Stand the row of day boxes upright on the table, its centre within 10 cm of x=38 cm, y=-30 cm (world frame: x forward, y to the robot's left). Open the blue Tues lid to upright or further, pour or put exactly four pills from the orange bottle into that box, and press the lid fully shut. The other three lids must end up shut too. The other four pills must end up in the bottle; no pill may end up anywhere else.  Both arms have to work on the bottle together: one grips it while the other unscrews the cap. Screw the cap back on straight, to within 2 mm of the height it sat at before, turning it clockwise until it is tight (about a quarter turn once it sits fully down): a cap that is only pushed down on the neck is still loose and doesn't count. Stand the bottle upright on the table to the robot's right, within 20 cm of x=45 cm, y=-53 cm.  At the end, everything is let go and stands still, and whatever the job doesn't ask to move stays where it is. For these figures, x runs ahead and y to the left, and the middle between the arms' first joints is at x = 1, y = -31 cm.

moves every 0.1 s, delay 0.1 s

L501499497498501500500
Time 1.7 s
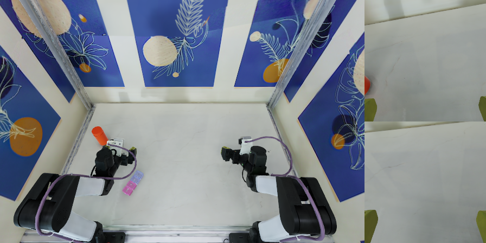C550 R561693371475542587597517520093 L426694372505540591599512489093

L502497494496501501500
L505492486490503502500
L508484480486505503500
L510482475481506504492
L513486473477508505492
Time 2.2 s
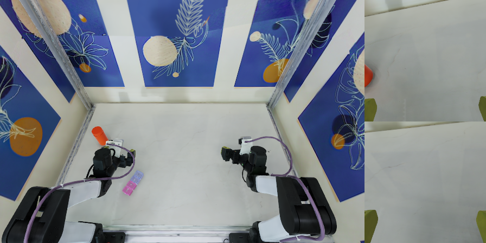C550 R561693371475542587597517520093 L425691368505548588599512488091

L516497466472510505492
L516505460469510506500
L515507457469511505494
L515504457470511505500
L514503457471510505495
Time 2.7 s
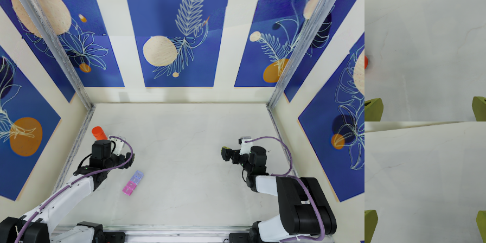C550 R561693371475542587597517520093 L430687357508573567596513475079

L515502457472510505500
L515504457472510504495
L513508456471510504500
L513512456470510505500
L513513456471510505500
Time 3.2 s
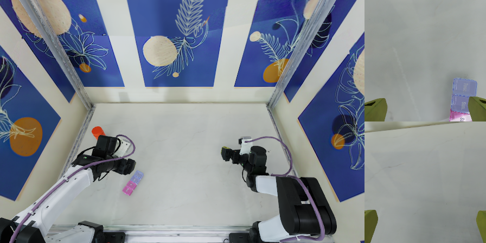C550 R561693371475542587597517520093 L434688345508591541592509462073

L509509465478507503500
L507506469483506502500
L507505472487505501500
L509504475489505501500
L509504478490504500500
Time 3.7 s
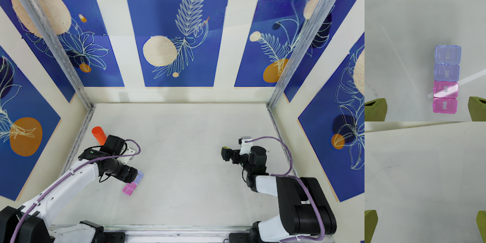C550 R561693371475542587597517520093 L437692335506597523589505454073

L507504480490503500500
L505503483491501500500
L504504483492501500500
L505503483493501500500
L505504482494500500500
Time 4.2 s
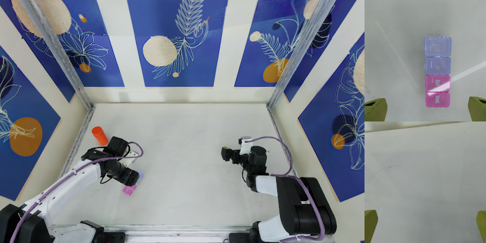C550 R561693371475542587597517520093 L438693333506598519588504452073

L504505480493500500500
L502505481493499500500
L501503484494499500500
L501502486495499500500
L501501486495500500500
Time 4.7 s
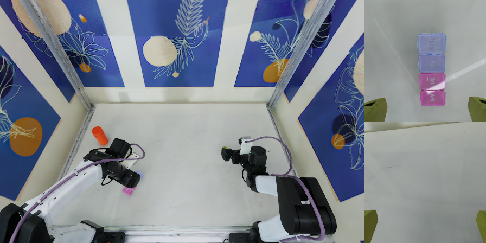C550 R561693371475542587597517520093 L439694331506598518587503451073

L500501486495500500500
L500501487495500500500
L500501487495500500500
L500501487495500500500
L500501487495500500500
L500501487495500500500
L500500488496500499500
L501500491
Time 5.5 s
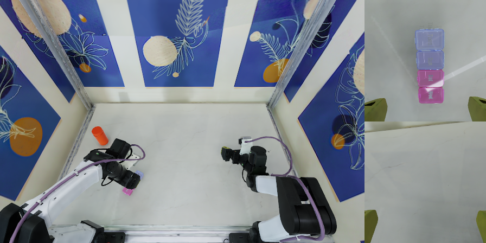C550 R561693371475542587597517520093 L439694329506599514587502451073

L501499495
L501499498
L501498498
L501498499
L500498499
L501498499
L501498499
L500498499
L500498499
L501498499
L500498499
hold
L500498499
hold
L501504500
L501511500
L502523502500499500500
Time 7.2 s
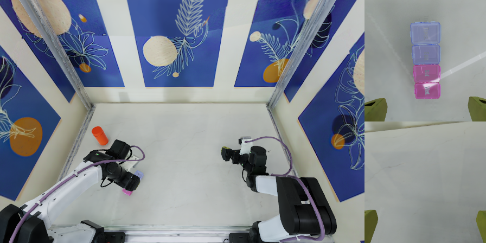C550 R561693371475542587597517520093 L439695327506599512587501451073

L504529506
L506525512503499499500
L507523515505499499500
L507520517506499498500
L506519516505499499500
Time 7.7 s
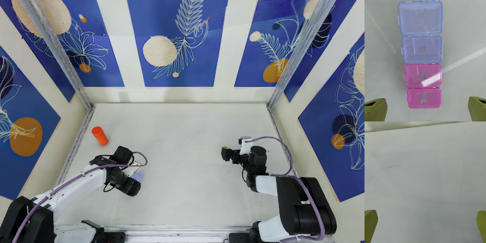C550 R561693371475542587597517520093 L439704325505599509588500452073

L505514514504499499500
L504512514504499499500
L504511512504500499500
L503512511504500499500
L503513510503500499500
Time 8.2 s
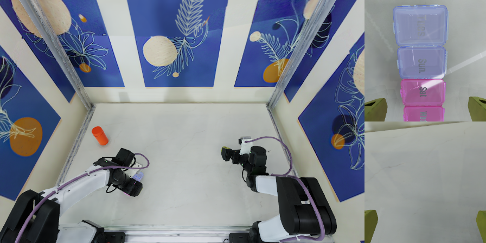C550 R561693371475542587597517520093 L439709326505599510588500452073

L503510510503500499500
L503510511503500500500
L503509510503500499500
L503508509
L503506508
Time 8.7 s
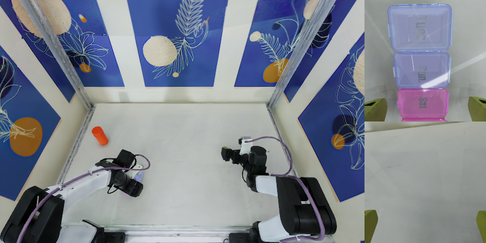C550 R561693371475542587597517520093 L439712326506599511588500452073

L503505509
L503504508
L503504508
L502504507
L502504507
L502504507
L502504507
L502504507
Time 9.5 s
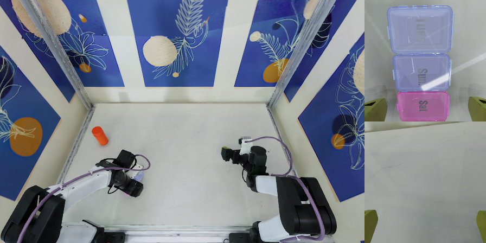C550 R561693371475542587597517520093 L440712327506599511588500452073

L502504506
L501502505
L501501503
hold
hold
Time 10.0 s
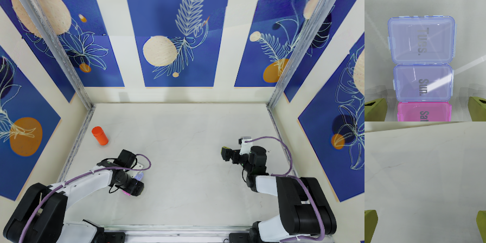C550 R561693371475542587597517520093 L440713328506599513588500452073

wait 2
L500500500500500501495
L500500500500500501495
L500500500500500500490
L500500500500500500490
L500500500500500501490
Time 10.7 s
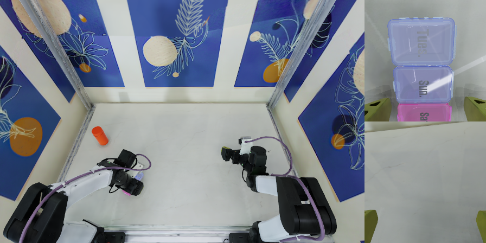C550 R561693371475542587597517520093 L440713328506599513588500452061

L500500500500500501490
L500500500500500500490
L500500501500500500490
L500500501500500500490
L500499500500500500490
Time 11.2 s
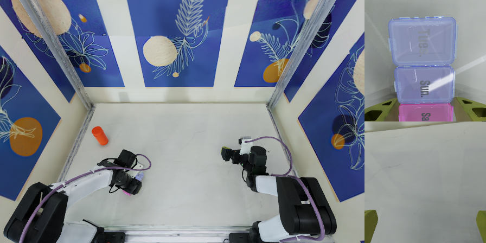C550 R561693371475542587597517520093 L440713328506599512588500452045

L500499501500500500490
L500499501501500500490
L500499501501500500495
L500499501500500500495
L500495501500500500495
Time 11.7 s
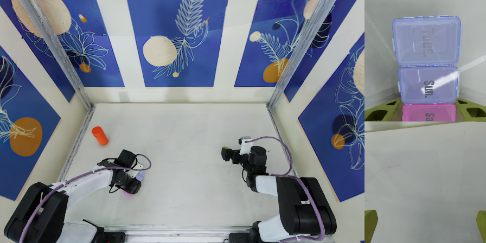C550 R561693371475542587597517520093 L440714328506599512588500452039

L500491501501500500505
L502485503501496500500
L505479506501492500500
L512477511501485500500
L515479515501480501500
L516484515500475502500
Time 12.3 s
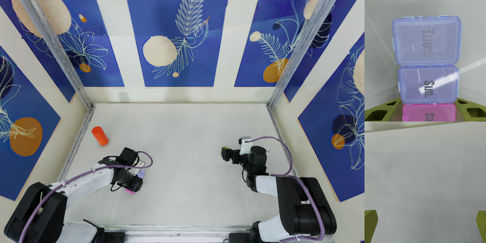C550 R561693371475542587597517520093 L444710331508599514591499459039

L512490513498472503500
L511492513498470504500
L510491514499469504500
L511491515500469504500
L510492515500469504500
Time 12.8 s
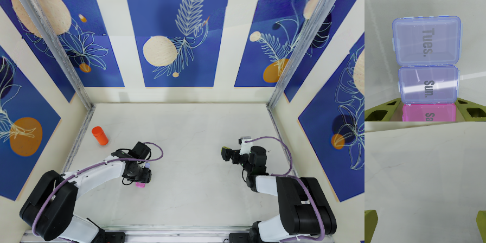C550 R561693371475542587597517520093 L454708337504599514600497491039

R495499498500498499500 L510492515500469504500
R490499496500495499500 L509493515500469505500
R478497490499489497495 L509493515500469505500
R464494485500483495495 L509494514500469505500
R453491481500478494493 L508494513499470505500
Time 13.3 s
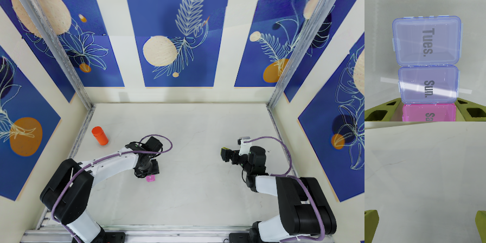C550 R559694370473544586596516523089 L461707343500599514597497522039

R450488480501475493495 L507495511499471506500
R463490484501480495500 L502495507499477506500
R463490485501480495495 L501496506499478506500
R460488485502479495495 L502496507499477506500
R464485489503481496500 L501496507499481506500
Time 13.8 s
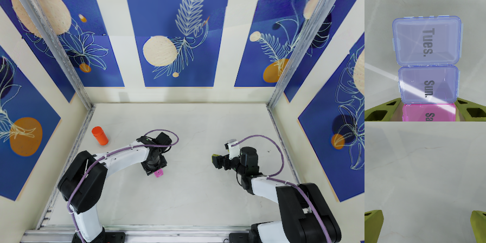C550 R542695363455550574588511546079 L468708349496599512585497552039

R462485488504480496500 L502497507499480507500
R460486487504479495500 L502497506499478507500
R464486489504481497500 L500497505499482507500
R462488487503480497495 L501498505499480507500
R460491486502479496495 L501498506498478507500
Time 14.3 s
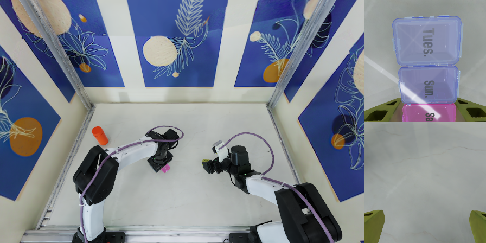C550 R530694359443553563577506564077 L473708353494599511571496570040

R464492487502481497495 L500498505498482507500
R462496486501480496500 L503500506498483507500
R463503484500480495500 L504501506498484508500
R465503485499482496500 L505501507498487508500
R468502486500485497500 L500503503498490508500
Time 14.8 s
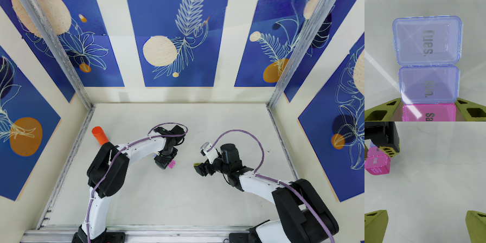C550 R515694354434556550561501579072 L481710359493599509555496583040

R472501488500488498500 L494503498497493508500
R473501490500490499500 L492503497497495508500
R477500492500491499500 L492502498498497508500
R481499495501493499500 L493502498498498508500
R485497497501495500500 L492500497498499508500
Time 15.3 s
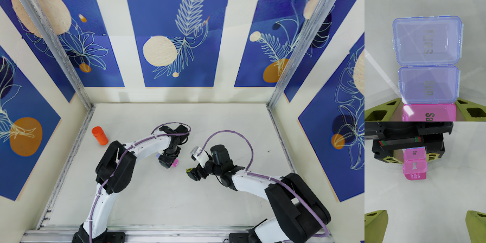C550 R508696350430558542553501585072 L482712360492599508550497586040

R486497498501496500500 L492500497498499507500
R487497499501497500500 L490500496498500507500
R486497500502497500500 L489500496499500507500
R486497501 L489501496499500507500
R487496502 L489502496499500507500
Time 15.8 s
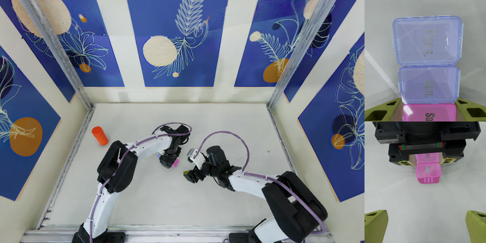C550 R504698347429559538549502587072 L483713360492599508550498587040

R490493504 L489501496499500507500
R492491506503500501500 L490501496499500507500
R493491507503500502500 L490501496499500507500
R493491507503500502500 L489501496499500507500
R493491507503500502500 L490501496499500507500
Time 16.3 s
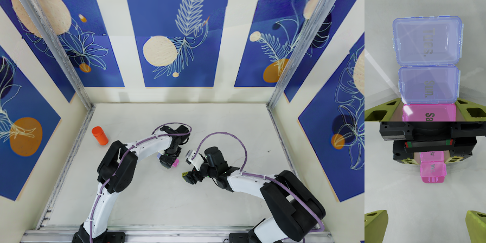C550 R503699347430560538548501588072 L483713360492599508550498587040

R493491507503500502500 L490501496499500507500
R493491507503500502500 L489501496499500507500
R493491507503500502500 L490501496499500507500
R493491507503500502500 L490501496499500507500
R494492505 L489501496498500507500
R496495503 L489501496499500507500
R498498501 L490501496499500507500
L490501496499500507500
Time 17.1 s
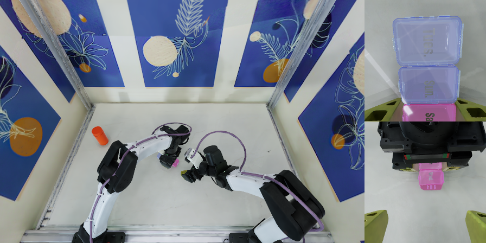C550 R502697348429558539548500588072 L483713360492599508550498587040

L489501496499500507500
L489501496499500507500
L489501496499500507500
L490501496499500507500
L489501496498500507500
L490501495498500507500
L491501495498500507500
L491500495498500506500
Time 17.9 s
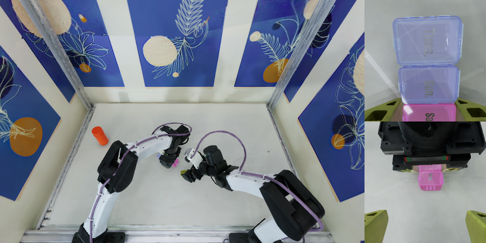C550 R502696348429558539548500588072 L482713360491599508550498587040

L491500496498500506500
L491500495498500506500
L491500496498500506500
L491500496498500506500
L491500495498500506527
L491500495498500506527
L491500495498500506516
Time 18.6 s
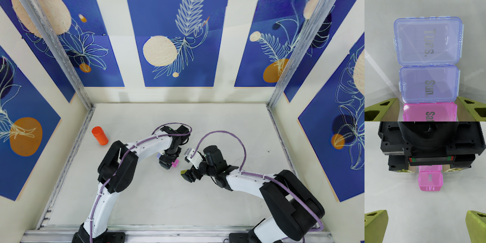C550 R501696348429558539548500588072 L482713360490599508550498587057

L491500495498500506500
L491500495498500506500
L493500496498500505500
L496490498499500503500
L498481500
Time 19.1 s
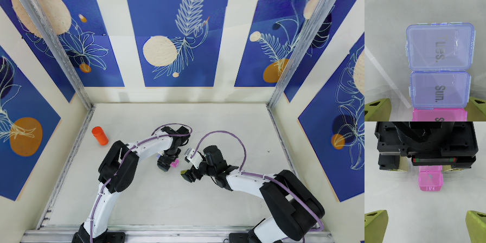C550 R501696348429558539548500588072 L480714359486599506550502586066

L499467501
L498457500502502500500
L495460498505508501495
L492467496509514503495
L491471496512519503490
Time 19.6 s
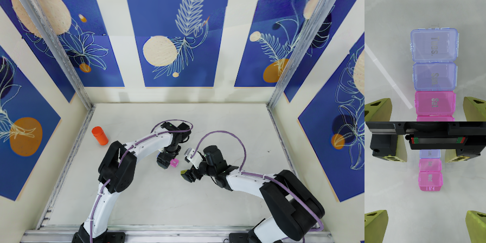C550 R501696348429558539548500588072 L480707359484598507552503585063

L492475499515523502490
L496478507518525500490
L499480512520526499491
L501480515522526498490
L503479516522527498491
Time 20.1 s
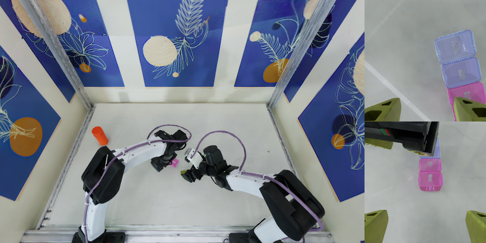C550 R501696348429558539548500588072 L473704353480595522574500567043

L504478517522527497490
L505477518523527497491
L506478518523527497490
L507478517523527498491
L508477518524527497490
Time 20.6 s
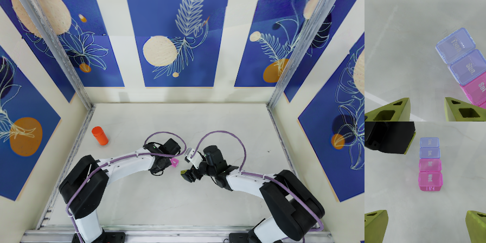C550 R501696348429558539548500588072 L469704352486591538590495544028

L508476518524527497491
L508474518525527497490
L509473520525527496491
R495503504 L508473520525526496493
R490506508 L509472519525526496500
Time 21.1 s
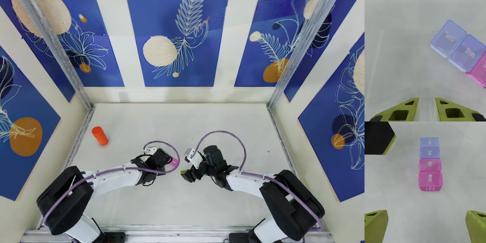C550 R501696348429558539548500588072 L466705350498584554599494513010

R480512515 L509472520524525495500
R474516520 L511471519523525494500
R476514520 L513470519522522493500
R480514517 L513469518522522492495
R485512514 L513469517522521492495
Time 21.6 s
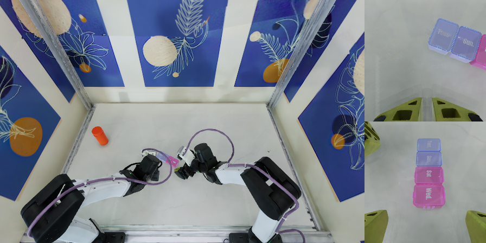C550 R493703354429559538547500588072 L463707350510577563599498486003

R487512512 L513468516521520492500
R491513508 L513468515521520492500
R494511506 L513466515521520492500
R496510504 L512467513521519492500
R497508503 L513466513520517492500
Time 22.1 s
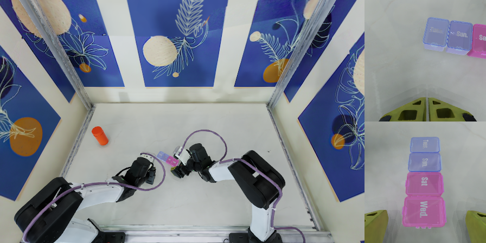C550 R489709358429559539548500588072 L461708349523571566594501466000

R498506502 L512465513519515492500
R498504502 L510465513518513492500
R498504502 L507467511518512492500
R499505501 L507468510518511492500
R499504500 L509468510517510492500
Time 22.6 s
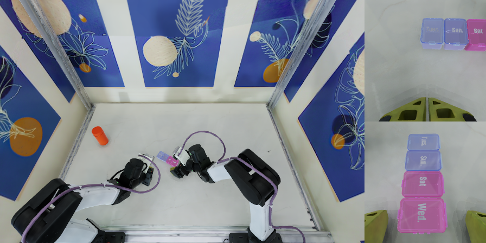C550 R488711359429558539548499588072 L460709349530569567590502457000

R500503500 L511466512516508491500
R500502500 L512465514515506491500
R501502500 L511466513514505491500
R501503500 L510467512514505492500
R501503500 L510467513514504492500
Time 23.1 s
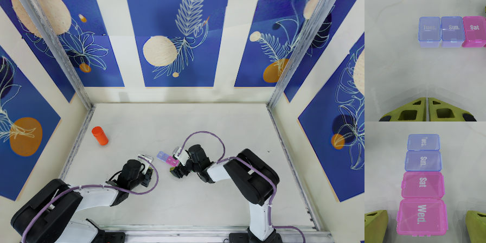C550 R488711359428558539548499588072 L460709349533567566589503454000

R501503500 L509467513514504492500
R501503499 L509467513514504492500
R501503499 L509467513514504492500
R501502500 L509467513514504492500
R501502499 L509467513514504492500
R501503499 L509467513514504492500
R501503499 L509470512513503492500
R501503499 L508477509510503494500
R501502499 L506484507507502496500
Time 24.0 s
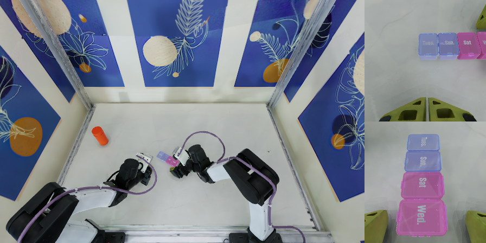C550 R488711359428558540548499588072 L461704350537561570588502452000

R501502499 L505488506506501496500
R501502499 L504488506506500497500
R501502499 L504489506505500497500
R501502499 L504489506505500497500
R501502499 L504489506505500497500
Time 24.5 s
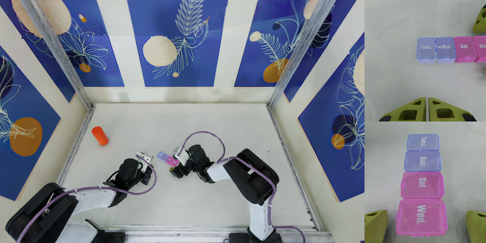C550 R488711359429558540548499588072 L462703350538560570587502451000

R501502499 L504489506505500497500
R501502499 L504489506505500497500
L504489506505500497500
L503490505504500497500
L502493504503500498500
L502495502
L501497501
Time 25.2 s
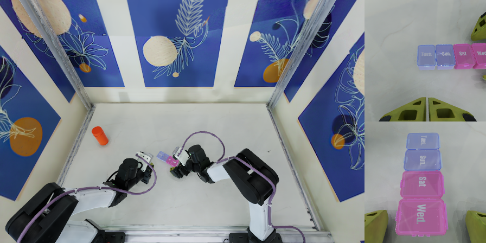C550 R488711359429558540548499588072 L462701352539557572587502451000

L501497501
L501497501
R501501499499499500495 L501498501
R501501499499499500495 L501498501
R501501499499499500490 L501498501
R501501499499499500490 L501498501
R501501499499499500490 L501498501
